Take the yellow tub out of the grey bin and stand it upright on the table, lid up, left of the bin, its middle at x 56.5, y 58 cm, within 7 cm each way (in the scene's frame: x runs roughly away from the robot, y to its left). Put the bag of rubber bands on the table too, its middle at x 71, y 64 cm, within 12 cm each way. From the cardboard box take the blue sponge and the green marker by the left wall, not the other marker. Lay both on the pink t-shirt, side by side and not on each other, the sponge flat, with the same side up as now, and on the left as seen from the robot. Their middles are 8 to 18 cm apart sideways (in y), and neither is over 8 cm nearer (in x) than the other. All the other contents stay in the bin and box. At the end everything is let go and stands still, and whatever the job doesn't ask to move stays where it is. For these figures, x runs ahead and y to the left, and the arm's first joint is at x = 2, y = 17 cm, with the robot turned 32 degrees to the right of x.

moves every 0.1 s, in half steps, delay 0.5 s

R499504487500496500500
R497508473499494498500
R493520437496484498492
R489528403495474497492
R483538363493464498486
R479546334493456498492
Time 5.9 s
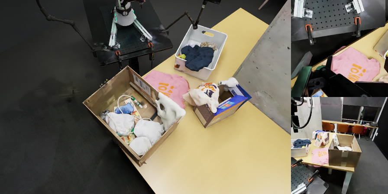C563 R480687487514598513597484516089e442611595

R481552317494452500486
R481556309494450500492
R480558305493450501486
R481556303493450501492
R484554303493450498486
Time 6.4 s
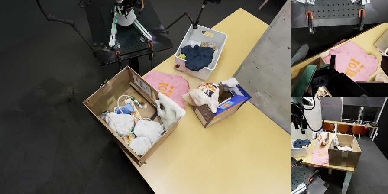C563 R479691475515598510594483528076e444608586

R487552304492450497492
R489554302492450497486
R487554301492450497493
R486550315493454495488
R487548328493458495494
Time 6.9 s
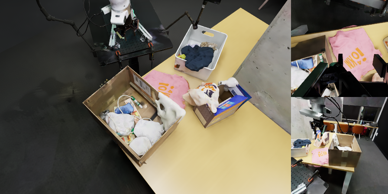C563 R475701444512599508582485555056e451606556

R490536368496468495493
R496522402499474496500
R504508441502482496500
R506496468502488496500
R507492483502492496500
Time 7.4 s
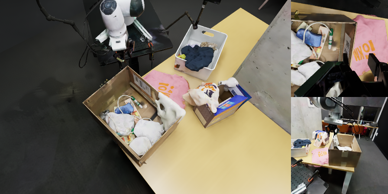C563 R472711412512599506563488577037e459615527

R506490492502496496500
R506492498502496496500
R504494499502496496500
R504498499
hold
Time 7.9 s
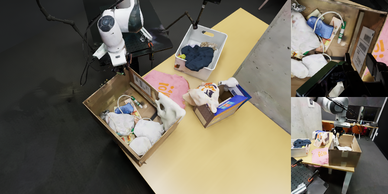C563 R470716398511599505554490584033e461625514

hold
hold
hold
hold
hold
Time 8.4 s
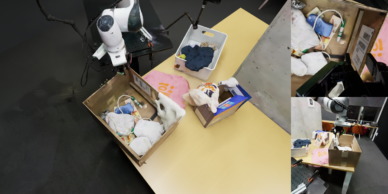C563 R471715397513599506552489585033e461625513

hold
R500512497502504499500
R501524492506506498500
R504562478510514494500
R507596462516520491500
R513638448520526490500
R518666439523530490500
R529682440519528491500
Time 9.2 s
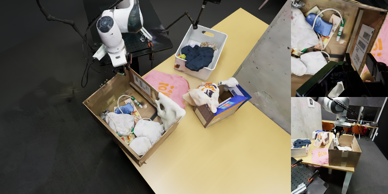C563 R471716397513599506552488585033e460627511

R539686444516522494500
R550682456509516498500
R558676460504512502500
R556660464498510504500
R552644465495508504500
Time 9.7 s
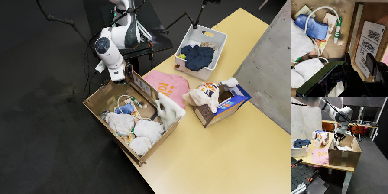C563 R473735393522597515559475577033e460639501

R540612467495508504500
R530584471495508504500
R519552473495508504500
R513532475495506504500
R508516479497506505500
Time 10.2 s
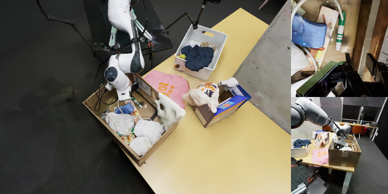C563 R482769389526594520561468572033e461662489

R507508483497506505500
R505504488497506505500
R503504492498506504500
R503504495500506506500
R503504495500506506500
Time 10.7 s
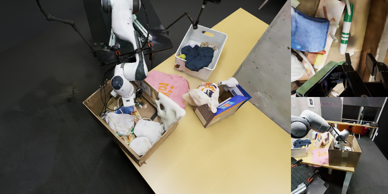C563 R486782387526594520562468572033e463674486

R503504495500506506500
R502504496
R497504497
R493504498
R490502498
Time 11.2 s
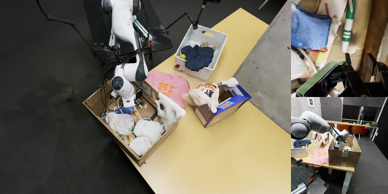C563 R487783385526595519562468572033e463675486

R492502499
R494500500
hold
hold
hold
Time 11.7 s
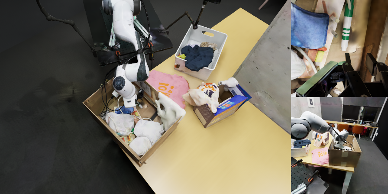C563 R488783385526595518564469570033e463676486

R503512500
R506526500500502500500
R510550499501504502500
R514570498501506502500
R514572498
R513568497
R510556496
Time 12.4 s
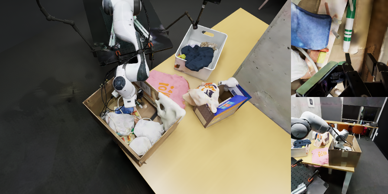C563 R487784385524595518565470570033e464677486

R509548495
R509540495
R507538496
R507532496
R507526496
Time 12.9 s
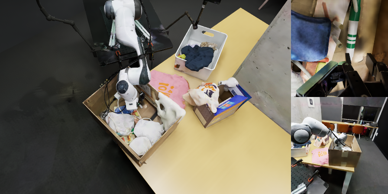C563 R489795386523595519567471568033e465684485

R506514495
R506508495
R504508499
R504508499
R503508500500502497468
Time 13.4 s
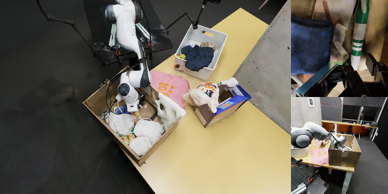C563 R489802386523596518567471568033e465691486

R504508502500502497468
R504508502500502497470
R504506502500502497481
R504506502500502497484
R503506503500500497484
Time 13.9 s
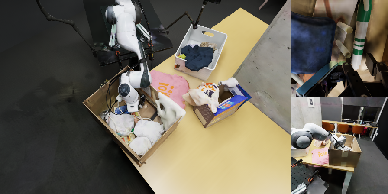C563 R490803386523596518567472569032e465692486

R504492502502502499484
R504480502
R506458500500504500490
R504438499
R502416499501504502490
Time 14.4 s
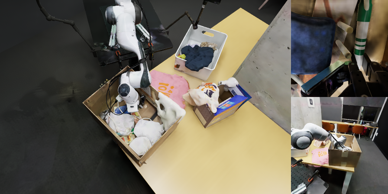C563 R490803385523596518567471568017e465692486

R498400504503504500490
R496372511
R493352519506502500490
R491322526507500502490
R489302533508498503490
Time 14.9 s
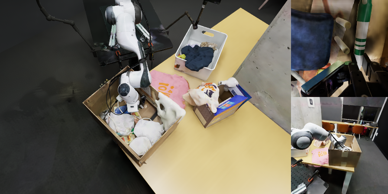C563 R491801384525596516568471567016e464691486

R490288540505494503490
R493286543503492503490
R501290552497484503490
R509294559491476502490
R516314563486470502490
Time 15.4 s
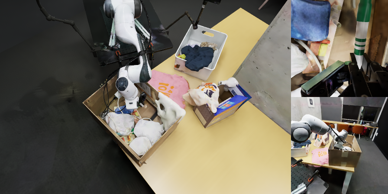C563 R491785380526596513569472566016e464681486

R521330567483464502490
R513372563487468501490
R505406557490474501490
R494448548494482500490
R488472537497488500490
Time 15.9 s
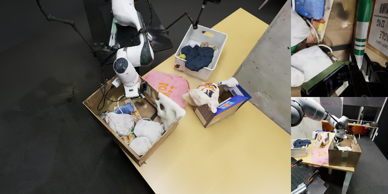C563 R493750379524597509566476571016e465658490

R485486532498492501490
R487486527498494501490
R488482526
R490478525500494500490
R490478525
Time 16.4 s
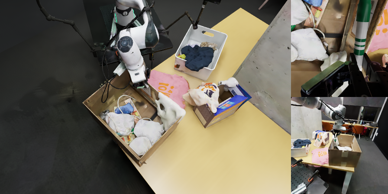C563 R498728384523597504555484582016e466642499

R490486522
R490496519
R493506514
R495510507
R500508500
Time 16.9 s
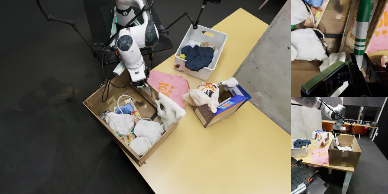C563 R498727385523597504553485583016e465640500

R503504497
R505500493
R505500493
R502500493
R502500493
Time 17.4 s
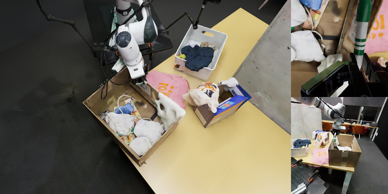C563 R496726388522597505552484584016e465636503

R502500493
R503500495
R505500493
R503500495
R503500495
R502502496
R502504496
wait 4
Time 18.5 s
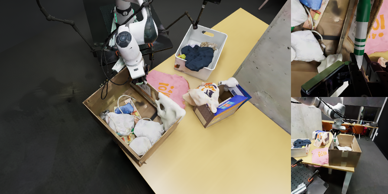C563 R496725388522597505552484584016e465637503

R498496504
R498498504
R498498504
hold
R509500511498502501490
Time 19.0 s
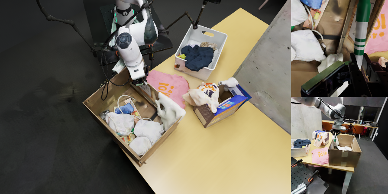C563 R497726387522597504552484584016e465638502

R519500515495504504490
R549502537492508509490
R573506556488512516490
R594508577483514523490
R603508593480516528490
R595520593480516526490
R582534587480514523490
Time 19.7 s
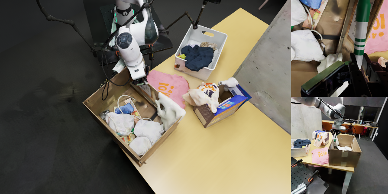C563 R498726387522597505552484584016e466637503

R565564568485512519490
R555588550485512516490
R548618527488508513490
R548642509488506511490
R543662489491504508490
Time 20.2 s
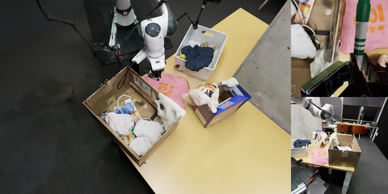C563 R518729397511599495560497580016e476631510

R540672476491502505490
R539674466491500505490
R544672456491500502490
R548656458493500501490
R551644458493500501490
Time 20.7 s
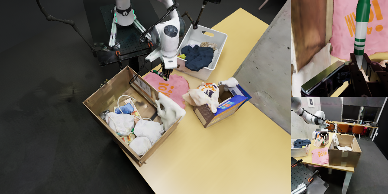C563 R530744405503600491564505576016e483632513

R543614465494500500490
R536592468493500498490
R529574475493500498490
R523564480493500498490
R518554484495500497490
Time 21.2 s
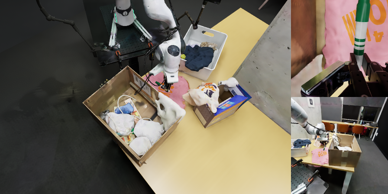C563 R535776403500599490565508576016e491651503

R515548487495500497490
R514534488495500497490
R514520488495500497490
R515508490495500497490
R515502492495500497490
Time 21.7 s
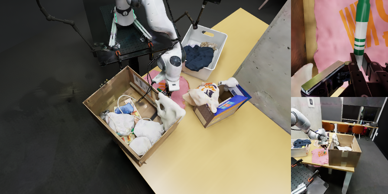C563 R538795400499599489565509576016e495667499

R513502494496500495526
R512504495496500495526
R509504498497500497526
R504504499497500500517
R500504500498500501508
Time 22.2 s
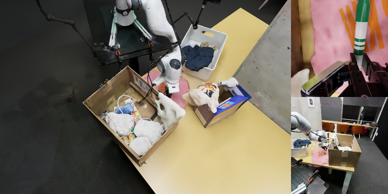C563 R539800399499599489565509576016e495672498

hold
hold
hold
hold
hold
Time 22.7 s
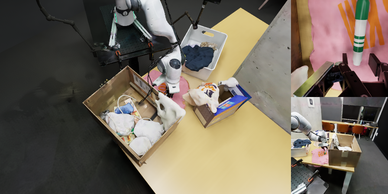C563 R540800398501599487565510575042e495673497

R500486503
R498472504
R493434514500502500500
R487398525500504500500
R469356541503518500505
R451328556506530500505
R435314571508540501509
R424310583511548501505
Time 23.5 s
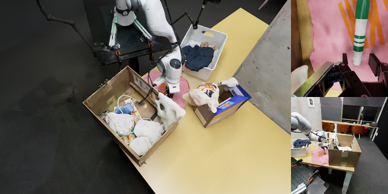C563 R541800398501599486565510575042e495671498

R416312590513552499509
R413316592513556497505
R411332584514560495509
R409346575515564492505
R404372558516568491509
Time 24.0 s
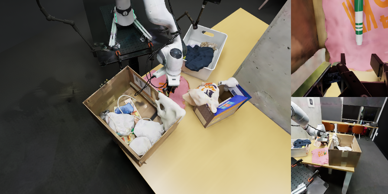C563 R538776397501599484575510565051e492655502

R404392542516570491505
R404418524516572491508
R404434509515572490500
R407454494516572488507
R409464479516572488500
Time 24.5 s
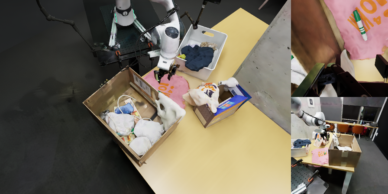C563 R524744403497599487593507535063e485633514

R411476466515572487507
R414486453514572488500
R416504444515572490507
R418516437515572490500
R419532432515570490508
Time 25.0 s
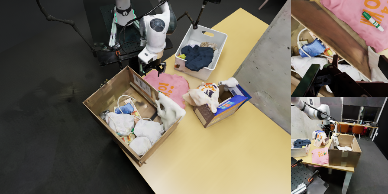C563 R505730402497600494600503491074e479627517

R422544430515568490505
R432564435513562491505
R442578440513554491500
R459604451511542491500
R473624460509532492500
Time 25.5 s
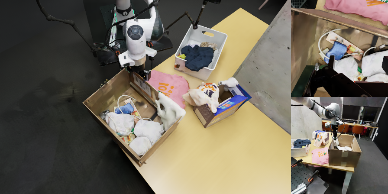C563 R485728393501600500585499447083e474632509

R492646473506518495500
R504662478503510495500
R513656478500504494500
R513646481499502493500
R511606482499502493500
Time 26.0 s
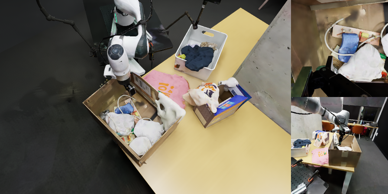C563 R469742382506600505560500420089e469647497

R512570484499502493500
R514532485498502491500
R515506487498502491500
R516494488498502491500
R515492492499502493500
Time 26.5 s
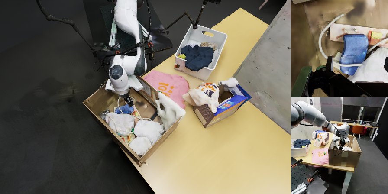C563 R467772381505600507556503417089e469664489

R514494495499502493500
R514496498501502492500
R511498501500500494500
R507498502
hold
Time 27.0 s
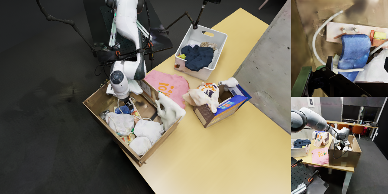C563 R467779379506600506556502417089e468670488

hold
hold
hold
hold
R498510501502500499500
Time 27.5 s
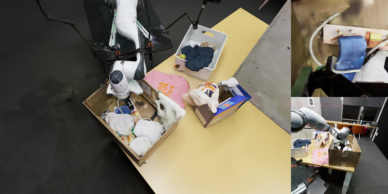C563 R468778378508600506554500416089e468670488

R494522500502502499500
R489550496500508500493
R483574493500512500493
R486582491497512500493
R490582485496512501500
R494574484494510502500
R498564483494508502500
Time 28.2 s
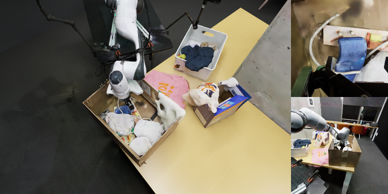C563 R468779379509599506554500416088e467671487

R500552482494508502500
R501544480494508502500
R500532482494508502500
R501526483494506502500
R500516484494506502500
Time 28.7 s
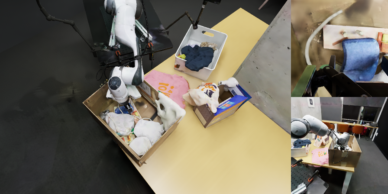C563 R466793380510599507552501415081e465680486

R500510484496506501500
R501504486496506501500
R499502487497508503500
R499504490497508503460
R499504493497506503460
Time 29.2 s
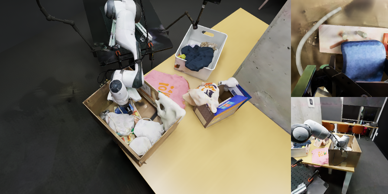C563 R466800380510599507552501414081e465686485

R498504494497504503460
R498504494497504503460
R497500497500502503460
R497496500502502506460
R491490508502506506460
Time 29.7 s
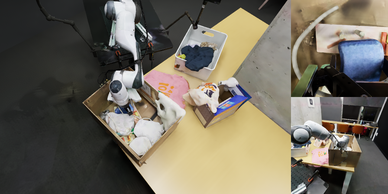C563 R466800378510599506550500414073e464688485

R483488520504510507490
R478472527504512507490
R474456534505512509490
R481422536505508506490
R488394535505502506490
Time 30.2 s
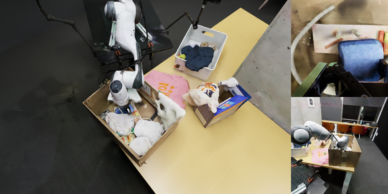C563 R467800377510599505548499412058e464688485

R499362535504492505490
R506346540505482503490
R512328550508470503490
R513318558510462502490
R513312560510456502490
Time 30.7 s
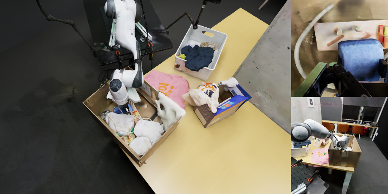C563 R465797378508600504542500409058e465683486

R514312562508454503490
R513314560507452502490
R513318560507452502490
R512336559507454502490
R509354556507458502490
